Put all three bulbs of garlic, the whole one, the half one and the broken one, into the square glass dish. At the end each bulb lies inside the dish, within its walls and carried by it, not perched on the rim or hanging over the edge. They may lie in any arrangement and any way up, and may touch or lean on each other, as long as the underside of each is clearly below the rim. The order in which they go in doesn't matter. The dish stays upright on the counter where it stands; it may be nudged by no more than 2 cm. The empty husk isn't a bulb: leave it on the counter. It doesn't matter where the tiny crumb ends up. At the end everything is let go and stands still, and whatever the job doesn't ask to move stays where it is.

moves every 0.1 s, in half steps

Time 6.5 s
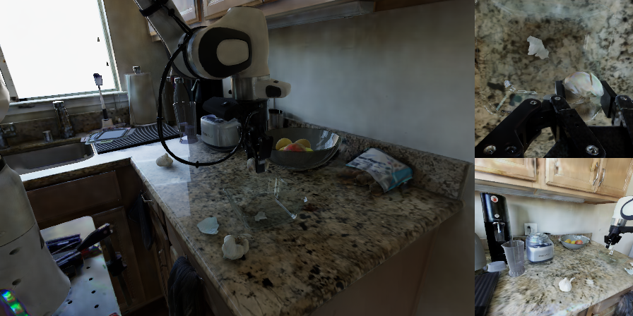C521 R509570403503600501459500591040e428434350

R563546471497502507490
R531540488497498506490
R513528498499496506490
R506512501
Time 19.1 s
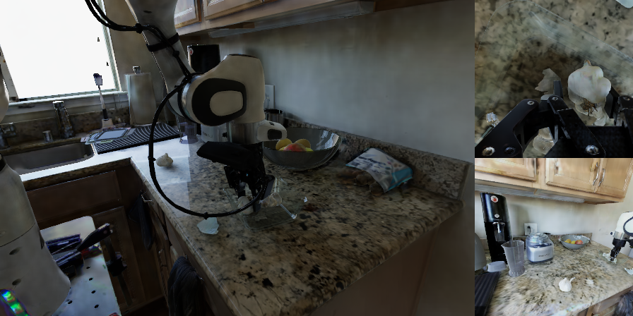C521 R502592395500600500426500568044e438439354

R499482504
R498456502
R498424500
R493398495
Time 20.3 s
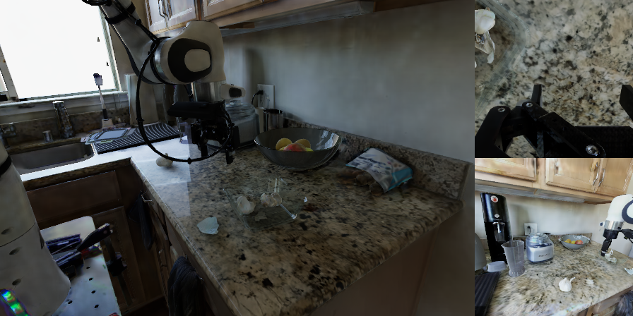C521 R479573426501600501415501552085e421433354

R370492615497476504506
R377492621497476504500
R380496623497476504500
R382500626495476503500
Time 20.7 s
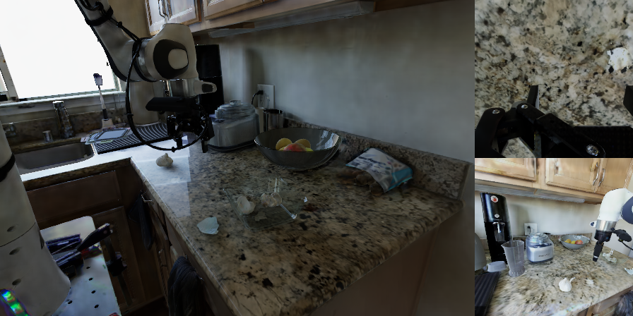C521 R459572445501600502409500541088e419434359

R381502628495476503500
R383502632495476503500
R383502632495476503500
R385502632495476503500
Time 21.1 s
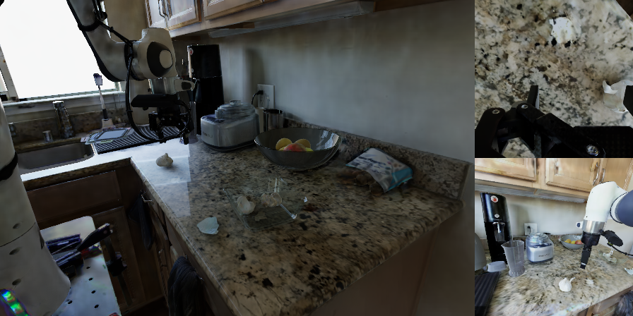C521 R441572466501600502404501529087e421439369

R397510621495478503500
R410518609493480503500
R436530579493486503500
R459540555493490503500
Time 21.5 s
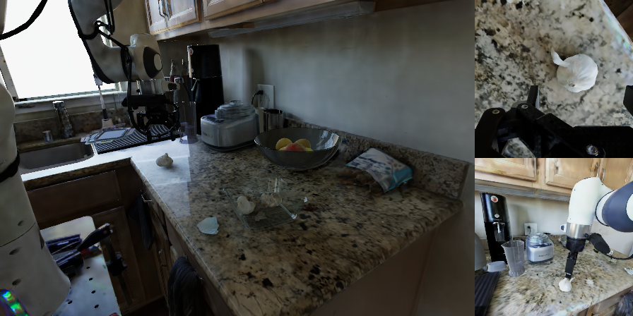C521 R427574481501600502402500519087e423445379

R480530529496494501500
R496516511
hold
R502490498
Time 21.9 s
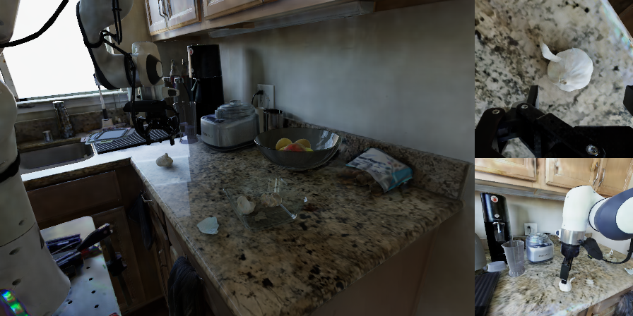C521 R425579484500600501402500518087e425449384

R501488496
R499488494
R500492492
R499492494
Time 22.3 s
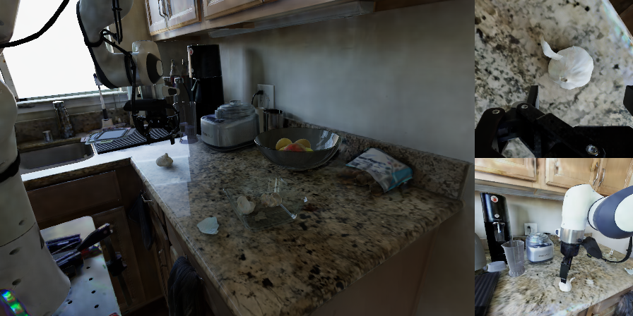C521 R425578484500600500402500518087e424449384

R499494494
R499494494
R499496496
R499498496
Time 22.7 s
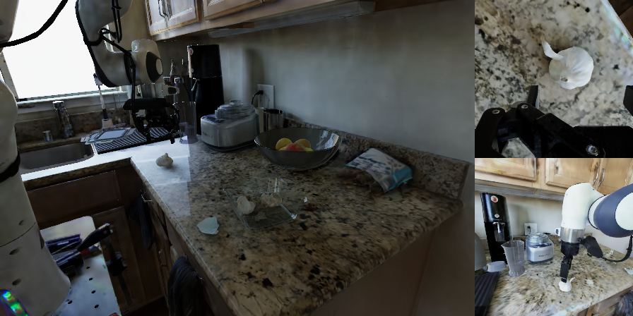C521 R426577484501600500402501518087e424449383

R499500496
R497502495
R497502495
R497502495
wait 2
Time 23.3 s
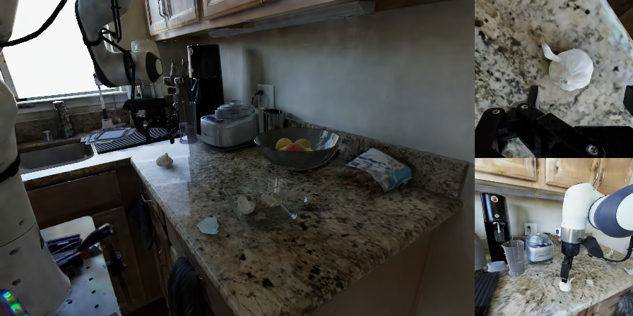C521 R425578484501600500402501517087e424448383

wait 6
R502522500
R502542500
R506568501
R509588504
